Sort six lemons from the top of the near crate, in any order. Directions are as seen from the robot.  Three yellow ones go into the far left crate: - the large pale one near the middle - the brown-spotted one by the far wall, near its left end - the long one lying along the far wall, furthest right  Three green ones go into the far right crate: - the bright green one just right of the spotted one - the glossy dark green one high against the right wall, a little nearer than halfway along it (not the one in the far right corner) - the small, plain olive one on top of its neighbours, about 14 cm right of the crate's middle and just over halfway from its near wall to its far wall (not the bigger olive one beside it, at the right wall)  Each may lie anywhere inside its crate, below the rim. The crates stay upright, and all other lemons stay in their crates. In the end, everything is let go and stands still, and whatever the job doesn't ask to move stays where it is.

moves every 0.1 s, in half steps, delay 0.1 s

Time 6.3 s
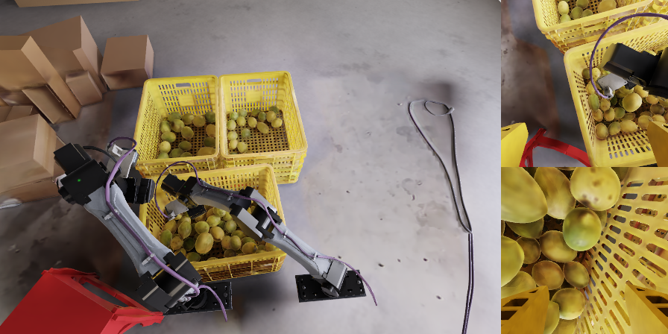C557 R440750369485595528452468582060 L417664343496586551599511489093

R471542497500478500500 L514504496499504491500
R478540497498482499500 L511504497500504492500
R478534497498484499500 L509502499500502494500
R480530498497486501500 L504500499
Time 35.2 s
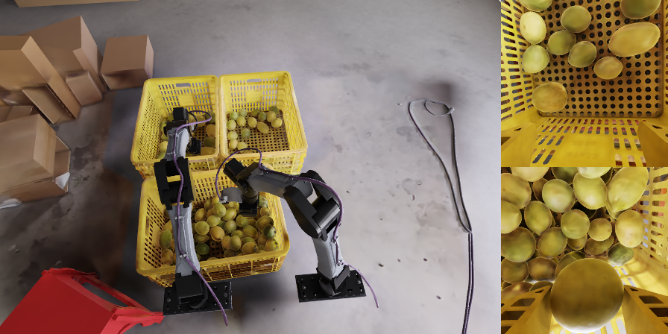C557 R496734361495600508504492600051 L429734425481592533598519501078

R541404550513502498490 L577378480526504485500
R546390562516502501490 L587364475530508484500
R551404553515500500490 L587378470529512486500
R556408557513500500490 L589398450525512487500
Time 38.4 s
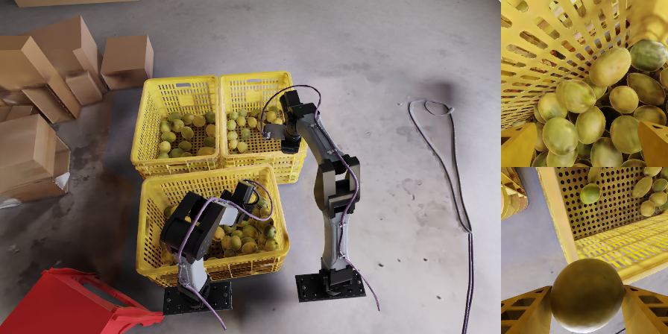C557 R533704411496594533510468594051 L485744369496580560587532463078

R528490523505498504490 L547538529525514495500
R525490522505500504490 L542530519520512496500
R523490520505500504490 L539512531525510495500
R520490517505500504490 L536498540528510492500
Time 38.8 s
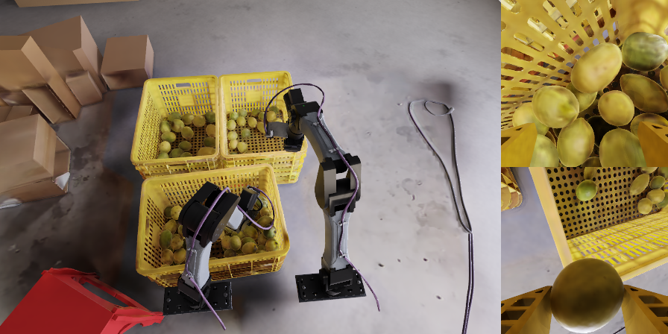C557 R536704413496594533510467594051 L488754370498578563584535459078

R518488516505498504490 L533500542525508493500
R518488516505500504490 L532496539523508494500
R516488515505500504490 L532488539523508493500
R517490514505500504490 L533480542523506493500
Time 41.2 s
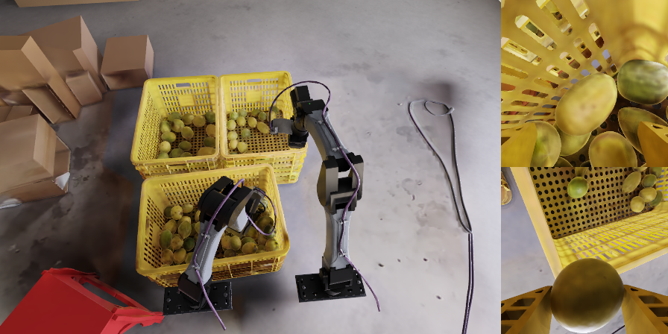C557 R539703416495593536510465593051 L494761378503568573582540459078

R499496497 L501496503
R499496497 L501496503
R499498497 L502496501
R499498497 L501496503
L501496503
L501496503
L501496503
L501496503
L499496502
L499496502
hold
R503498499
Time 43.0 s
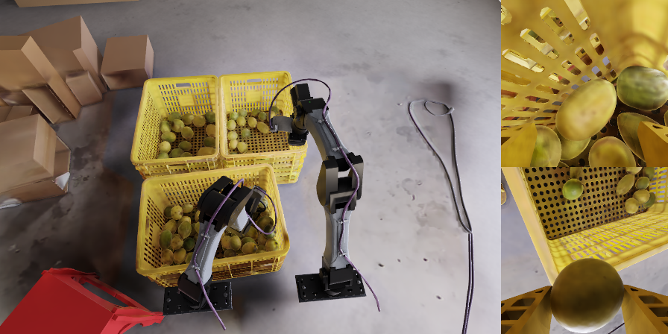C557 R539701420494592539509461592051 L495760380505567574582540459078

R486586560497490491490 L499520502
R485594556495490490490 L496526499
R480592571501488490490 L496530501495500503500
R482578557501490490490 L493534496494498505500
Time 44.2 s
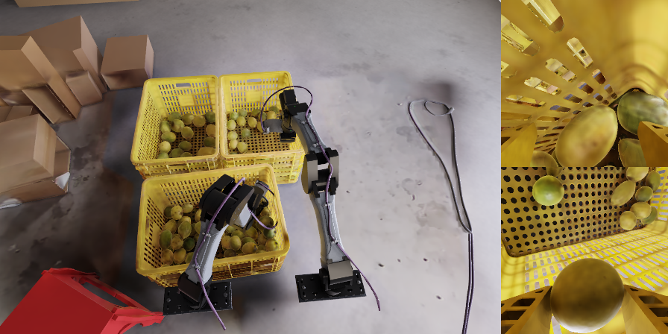C557 R534727440496591541497459591051 L498758385506564577583539461078

R496614507490496491490 L483544493492498506500
R500616500488496490490 L485542495492496506500
R503628499488498492490 L485542495492498506500
R503616497488498492490 L484544491492498506500
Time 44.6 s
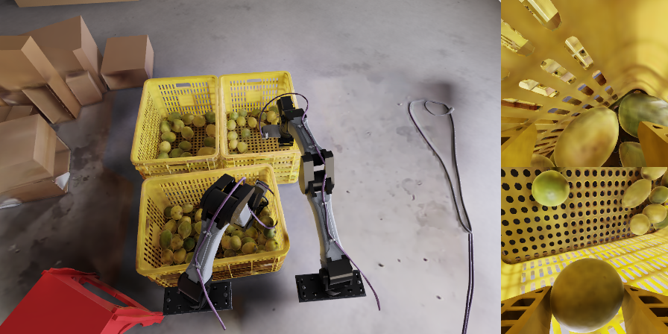C557 R533738442497592538495462592051 L498759386506564577583539461078

R509620490486498491490 L484544491492498506500
R512618489486498491490 L483542493492496506500
R517622486486500491490 L485542495492496506500
R517608486488500492490 L485540495492496506500
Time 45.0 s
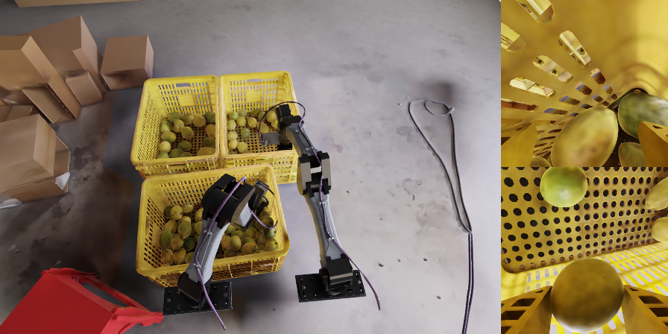C557 R533750440498594533494467594051 L498760386506564577583539461078

R520606481486500491490 L484540497494496506500
R520598481488500492490 L484538499494496505500
R520598481488500492490 L484538499494496505500
R521596479488500492490 L484536499494496505500
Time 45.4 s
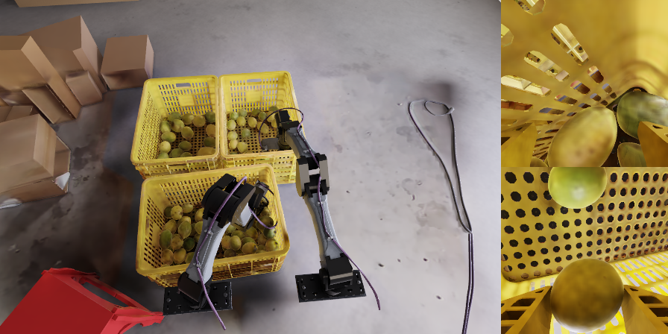C557 R534758439499595530493470595051 L498761386506565576583539461078

R524592478488500492490 L483534501494496505500
R524586478488502492490 L483532501496496505500
R525584479488502492490 L483532501496496505500
R527586475485502493490 L482532503496496505500
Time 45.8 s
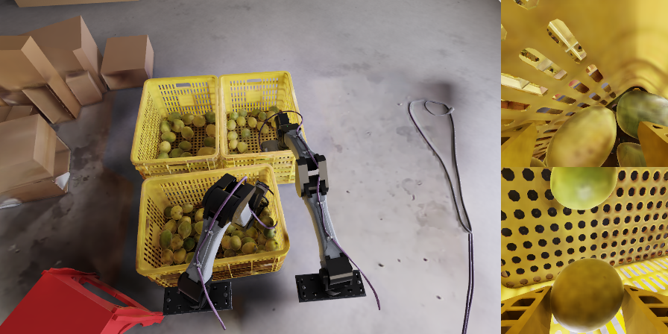C557 R534762439500596529492471595051 L498762386506565576583539460078

R529588473485502493490 L482532503496496505500
R528580477487502494490 L484526504496496505500
R527572479489502495490 L484526504496496505500
R525568480489502495490 L484526504496496505500
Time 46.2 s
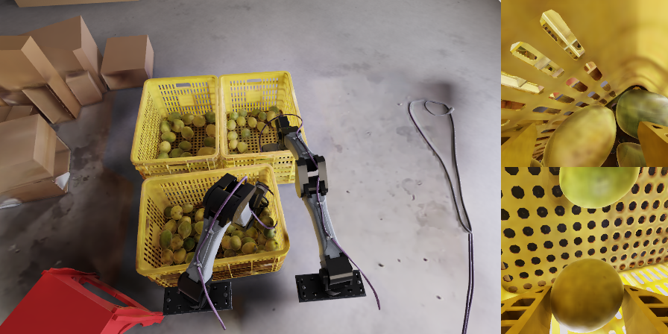C557 R535766438500596527492473596051 L498763386506565576583538460078

R523566480489502495490 L484526504496496505500
R522568477489500495490 L484526504496496505500
R521564479489500495490 L484526504496496505500
R521562479489502495490 L484526504496496505500
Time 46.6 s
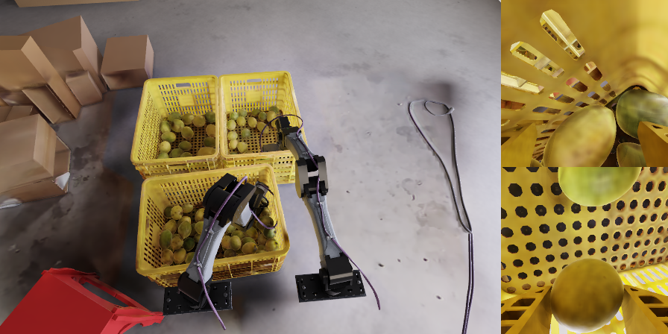C557 R535767438500596527492473596051 L498763386506565576583538460078

R522562477487502494490 L484526504496496505500
R519556479489502495490 L484526504496496505500
R514538481491500495490 L484526504496496505500
R508514488495500496490 L484526504496496505500
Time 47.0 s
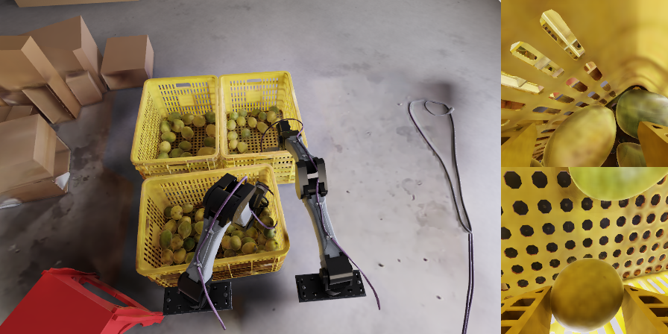C557 R537773437502597525492476597051 L498763386506565576583538460078

R502502492 L484526504496496505500
R500502492 L484526504496496505500
R499502491 L484526504496496505500
R498502493 L484526504496496505500
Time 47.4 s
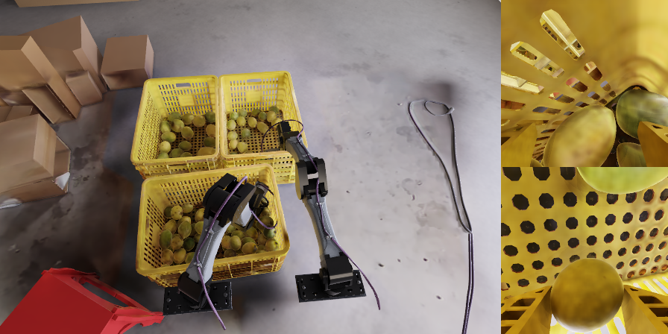C557 R538774436503597524492476597051 L498763386506565576583538460078

R497500495 L484526504496496505500
R498494499 L484526504496496505500
R498496499 L484526504496496505500
R497494501 L484526504496496505500
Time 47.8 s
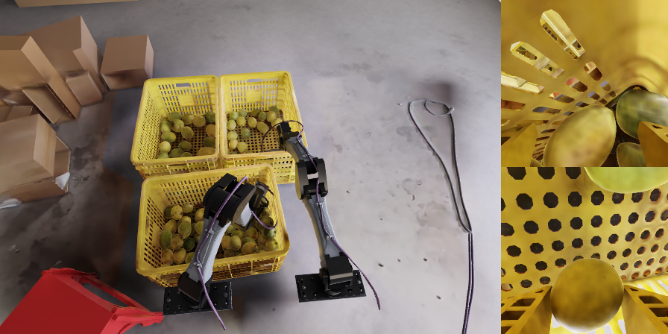C557 R538775435503597523492477597051 L498763386506565576583538460078

R497492503 L484526504496496505500
R496490505 L484526504496496505500
R496490505 L484526504496496505500
R496490505 L484526504496496505500
R496490505 L484526504496496505500
R498490506 L484526504496496505500
R498490506 L484526504496496505500
R498490506 L484526504496496505500
R498492506 L492508498499500504500
R499492504 L499490489500502500500
R499492504 L490498486497500501500
R499496502 L482502484497498503500
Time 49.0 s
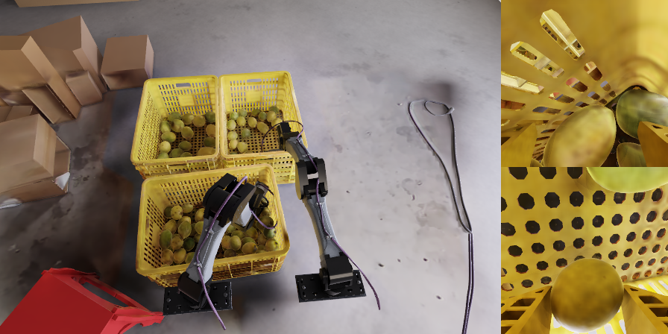C557 R538775435503597523492478597051 L498763386506565576583538460078

R499496502 L479506481495498503500
R499496502 L479508485495498503500
R499496502 L481510488
R499496502 L486510491
R499496502 L487514496497498503500
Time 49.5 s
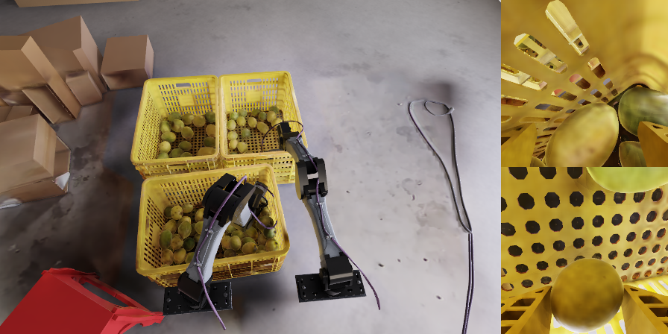C557 R538775435503597523492478597051 L497763386506566575584538461078

R499496502 L486516498
R499496502 L487518502
R499496502 L486518504
R499496502 L487520507
R499496502 L487520507
R499496502 L487520507
L487518507
L487516507
R499496502 L487516507
L487514507
L487514507
L487514507
L487514507
L487514507
L487514507
L487514507
L487514507
L487514507
L487514507
L494502498
L499490489500502500500
L491496487497500501500
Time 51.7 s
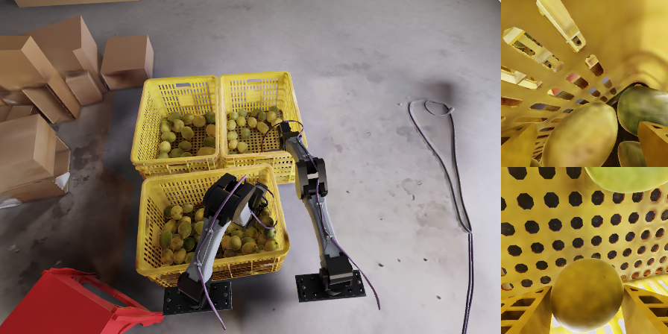C557 R538775436503597523492477597051 L497764386506566575584538460078

L486500483
L486502483
L488504486
L486506490
L488508492
L487510494497498503500
L489512496
L488514498
L489516501
L489516503
L489516503
L489516503
L489516503
L489516503
L489516503
L489516503
L489516503
L491516503
L494508498499498502494
L502500494500500500494
L498502493499498502495
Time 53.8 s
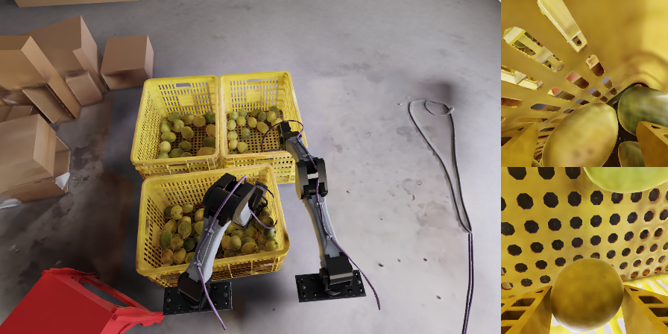C557 R538774436503597523492477597051 L497764386506566575584538460074

L496506492499496504500
L494510492498494506500
L492512493498492508500
L487514494497492510500
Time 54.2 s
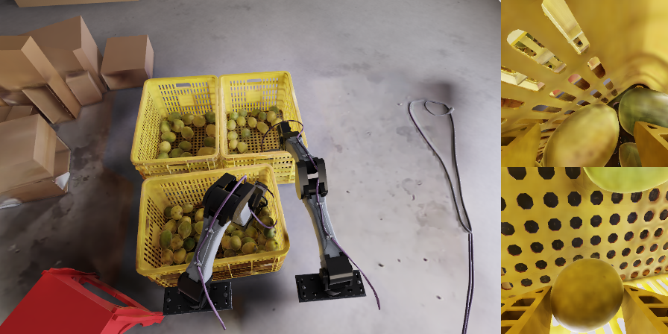C557 R538774436503597523492477597051 L497764386506566575584537461071

L485516495496490511500
L485518495496490513500
L484518497498490514500
L484516497498490512500
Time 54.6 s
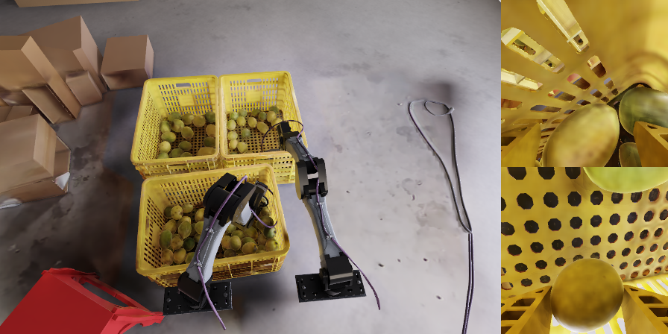C557 R538774436503597523492477597051 L497764386504567574584538461071

L484514497499492510500
L484512497499492510500
L484512497500492508500
L486512498500492508500
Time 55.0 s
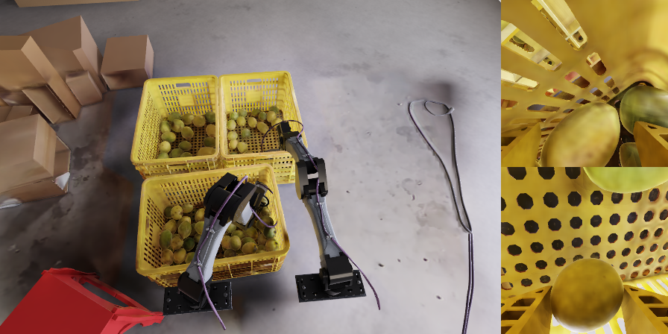C557 R538774436503597523492477597051 L497765386502567574584539462071

L486510498500492508500
L486510498500492508500
L486510498501494509500
L487508496500494508500
L489506496500494506500
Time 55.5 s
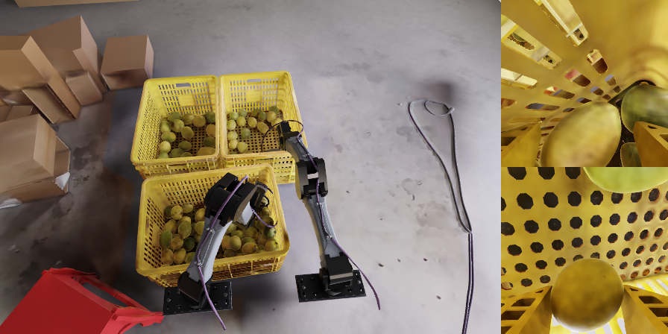C557 R538774436503597523492477597051 L496766386501568574584540463071

L489506496500496506500
L490506497500496506500
L490504497
L495504496
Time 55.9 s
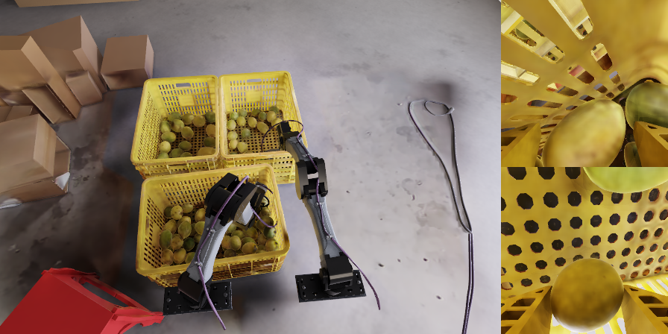C557 R538774436503597523492477597051 L495766386498567574584541464071

hold
hold
hold
hold
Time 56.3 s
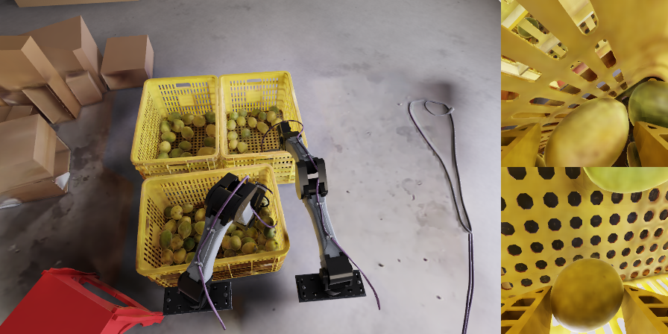C557 R538774436503597523492477597051 L495766386497567574584542465071

L501502496
L501502496
L501504496
L499506496
L499506496
L501508496
L503506497
L503506497
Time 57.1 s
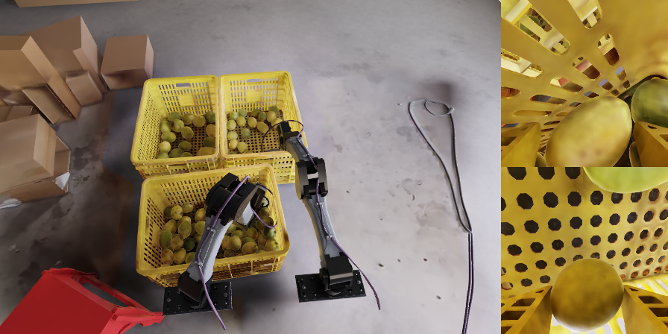C557 R538774436503597523492477597051 L494767386496567574583543466071

L505504497
L505504497
L505504497
L505504497
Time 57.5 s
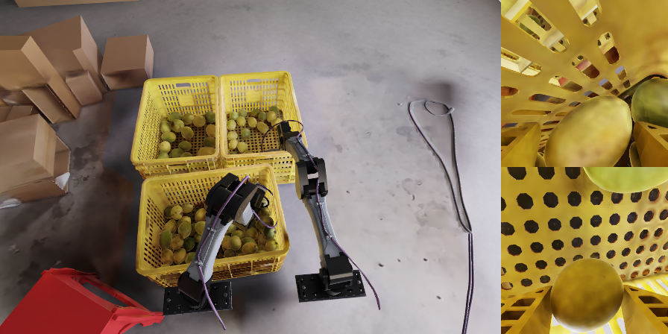C557 R538774436503597523492477597051 L494767386496567574584543466071

L505504497
L503504497
L503504497
L503504497
L505502497
L503502497
L503502497
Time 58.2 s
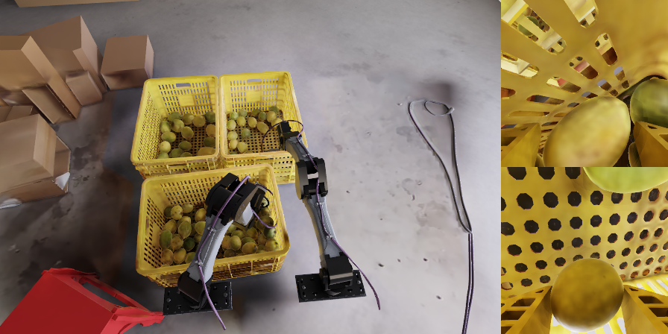C557 R538774436503597523492477597051 L494767386497567574583543465071

hold
hold
hold
R500500500500500500515 L499502497498500499469
R500500500500500500515 L499502497498500499469
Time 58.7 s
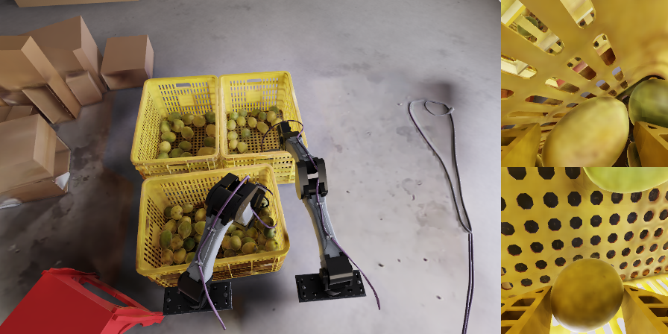C557 R538774436503597523492477597051 L495767386497567574583543465068

R500500500500500500513 L497502497497498501475
L497502497497498501476
L497502497497498501477
L497502497497498501477
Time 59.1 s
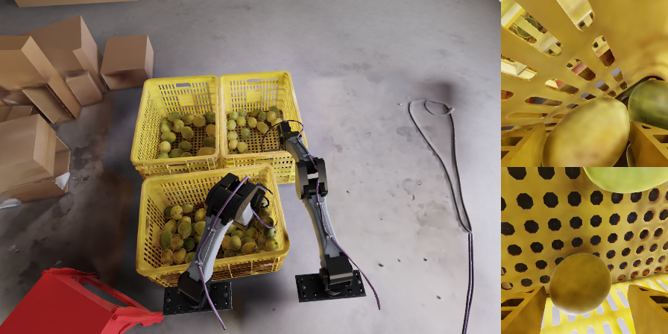C557 R538774436503597523492477597065 L495767386497567574583542465063

hold
L497502497
R494474506504500501500 L499498497500500500490
R487446515508500502500 L499494497
R483420522511500504500 L501484496503500499490
R481408521511500504500 L504474493504502499490
R478408516511500504500 L507464490505502497490
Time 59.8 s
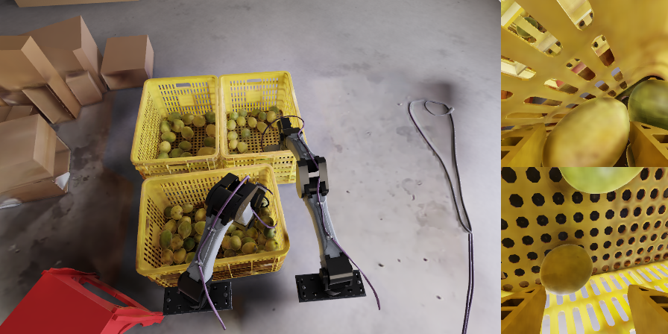C557 R538766439502596528492472596065 L495767386497567574583542465063

R479442506505500504500 L505462491505502497490
R474428504509498505500 L509430484503500490490
R469410505511498505500 L515400479498498485490
R462382501512498508500 L505364470493494481490
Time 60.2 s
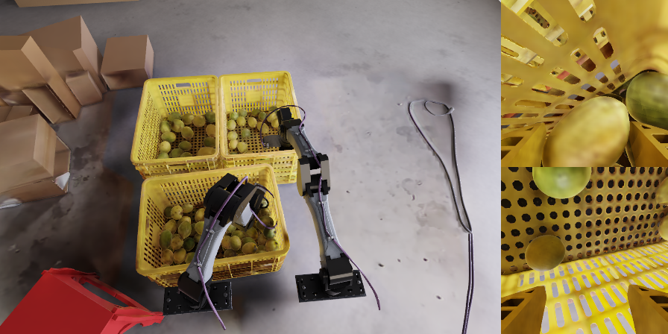C557 R536753442501594534492466594065 L494764384498569572584541464063

R456362499516498509500 L497352463489492480490
R454364480510500509500 L478356462484492483490
R454374461504500508500 L459370458477490487490
R455402430494502505500 L438388458471490491490
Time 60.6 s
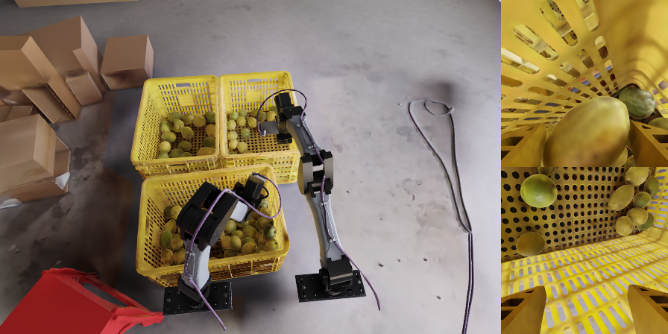C557 R530727443497589545491455589065 L495740380503571570588531465062

R454426406487504502500 L426390469468490494490
R458460397482504499500 L437398487475492494490
R461478402482506497500 L449404495481496494490
R470498407481508494500 L456418495482500497490
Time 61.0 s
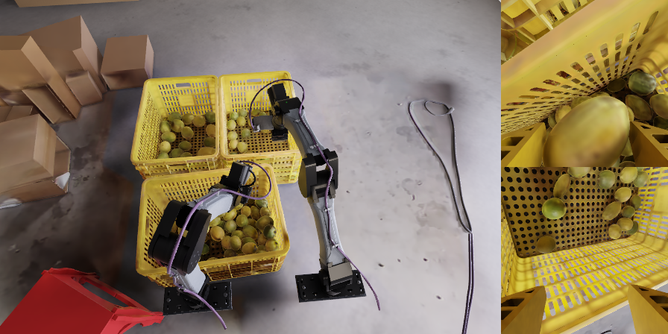C557 R522709431495590544490456589065 L483725377500581559592523469062

R485514433483508495500 L469438492488502498490
R488520431485510493491 L468436503492504500490
R488524425485510493491 L465430512494504498490
R482522409484508491495 L454418526497502497490
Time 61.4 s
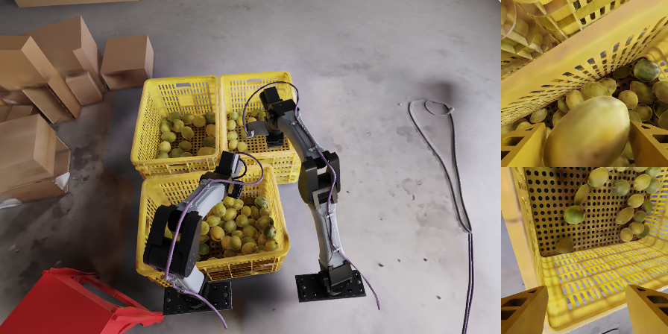C557 R519707420497593537491462592059 L476719375499587549593518469062

R479512433489506495500 L465426527
R481514433492508493500 L467442525498504499490
R487522427490510493500 L465456525494506500490
R488532410486510490500 L456454535493504502490
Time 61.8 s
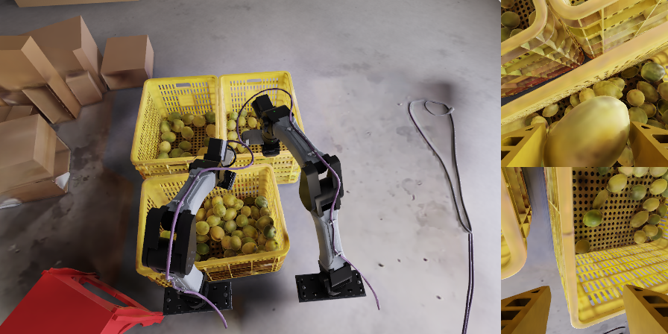C557 R515707408499594533490467594056 L470711379498589546594516471062

R485526433490508493500 L463464532
R487526433492508493500 L466472529495504503490
R491532428492508493500 L465478533493506502490
R492540412490508491500 L457474545493504502490
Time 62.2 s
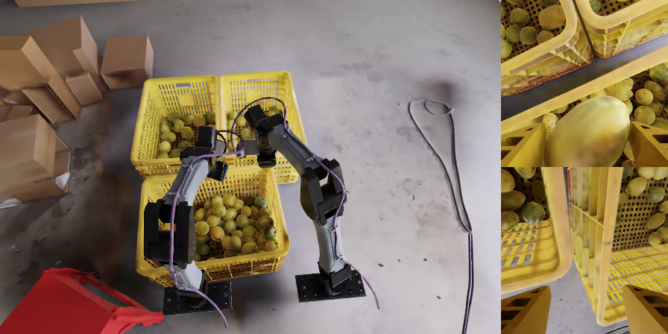C557 R512708396502596528490472595056 L463707383497591541595516473062

R488532436494506494500 L464476537
R487532440495506494500 L467478534497504501490
R492538439497508495500 L467482534496504501490
R493546422494508492500 L459482546495504503490
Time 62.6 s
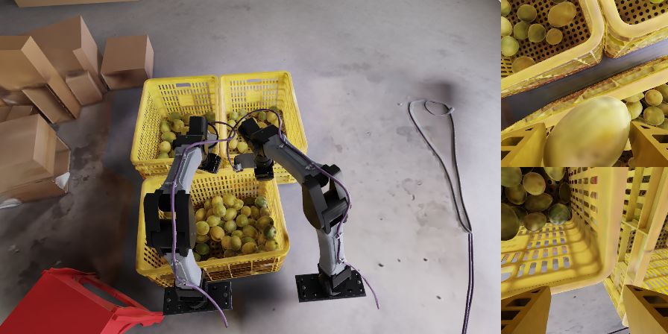C557 R510711384505597523489477597056 L456705389496593537595515474062

R489538442497506495500 L465484537
R489538446499506496500 L467486532497504503490
R495546442499508496500 L469488532
R497554428498506493500 L461486545499502502490
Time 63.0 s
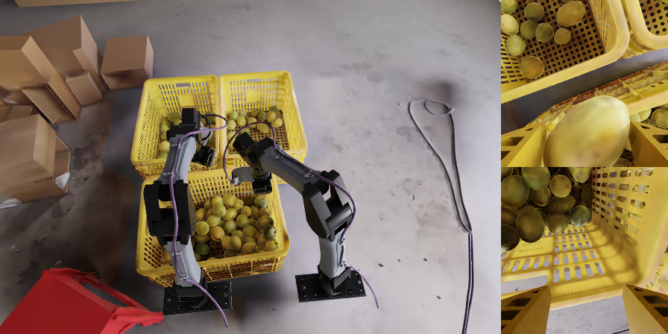C557 R508715372507598520488481598056 L451704394494594534596515475062

R494546444499506496500 L466490536
R495548448501506496500 L467490534499502502490
R499554448501506498500 L467490532499504504490
R504562434499504496500 L462490541499504504490
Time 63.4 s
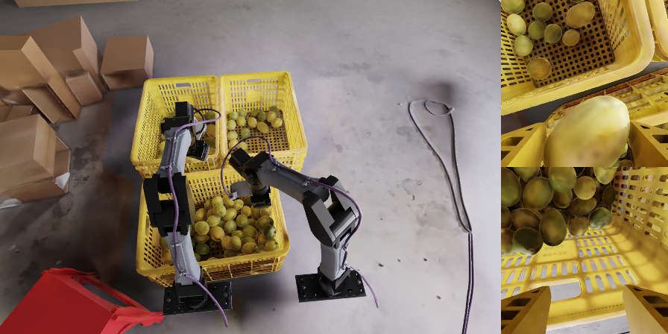C557 R508720362509598518488484598056 L445704400493594532596515477062

R501552448 L470492530
R504556453499502497500 L468494528499502504490
R508564454499502497500 L468494528
R515574446497500497500 L464492537501502504490
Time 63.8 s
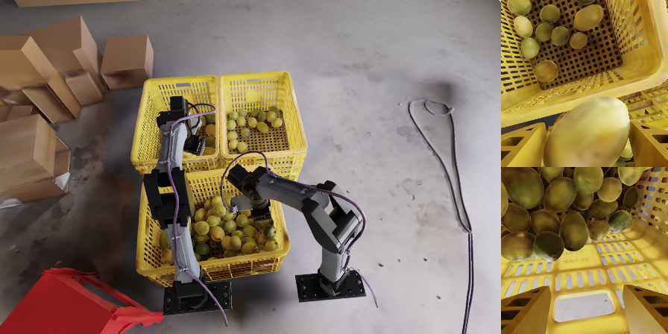C557 R508726353511598516486486598056 L441704405492595531596515478062

R512564455 L466494529
R507560471499500502500 L477496514
R505556483501500504500 L488494505499504504490
R507556483499498504500 L492492504501506504490
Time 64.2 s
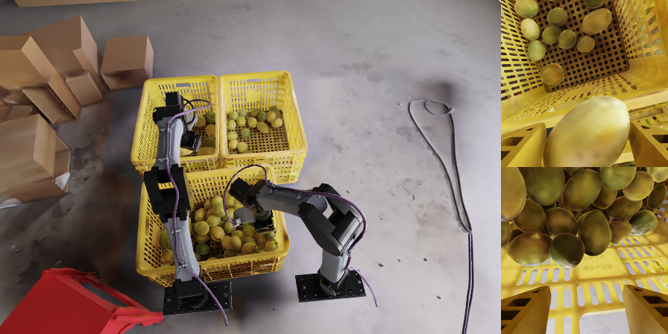C557 R511734346512598514484488598056 L437704408491595530597515479062

R507552483 L493492508501506503490
R505548485497496501500 L493494508503506503490
R505546485 L493492508503504503490
R507546483494496498500 L493494508
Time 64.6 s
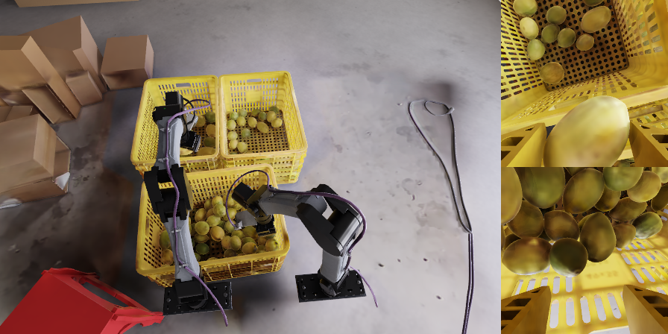C557 R511738345511598516484486598056 L437704408492595529596515478062

R508546481492494498500 L493494508
R511548478490494497500 L494496506
R513552477491494495500 L497500503
R515550478491494495500
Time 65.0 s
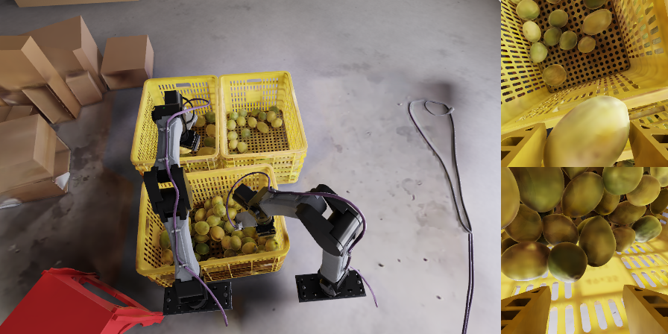C557 R511740345509598516484485598056 L436703409491595530596516477062

R515544479492496493500
R513542479490496493500
R512540481490496493500
R512540481490496493500
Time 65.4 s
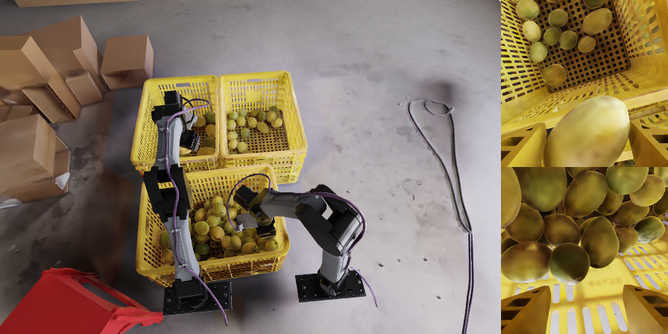C557 R511741345508598516483485597056 L436703409491595530596516477062

R512538481490498493500
R512532481492498493500
R509518486495498496500
R502506494
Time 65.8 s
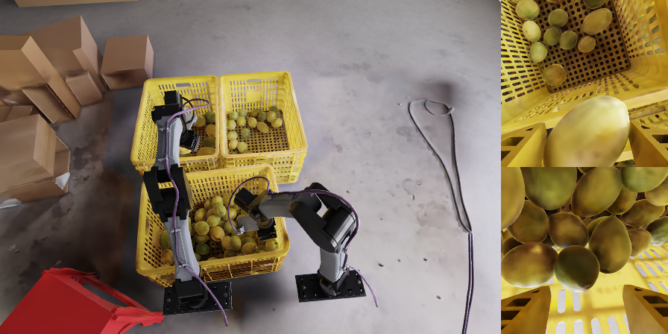C557 R513745343511599513482489598056 L436703409491595530596516477062

hold
hold
hold
hold
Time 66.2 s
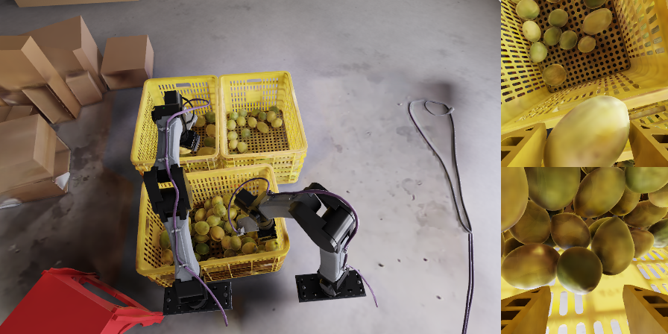C557 R513746343511599513481489598056 L436703409491595530596516477062

R503504499 L496516526504496501490
R503508499497500497500 L492532552506492502490
R504512499 L489546570510488503490
R504514499495502494500 L487558569508484502490
R502510501 L485560562508482502490
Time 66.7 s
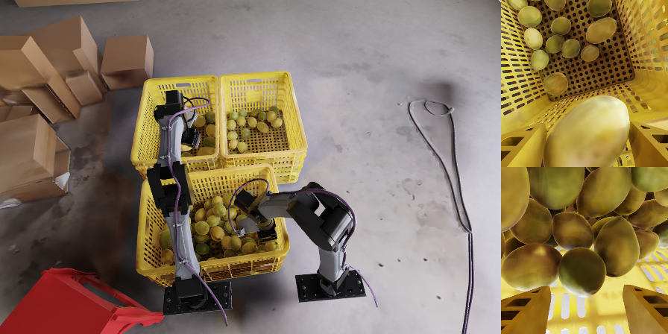C557 R513747342512599511481491598056 L435709416491594532596517479062

R501508504 L484554560509482505490
R498506506499502497500 L483558554509484505490
R498508506 L485562548506484506490
R498508506 L486566544505484506490
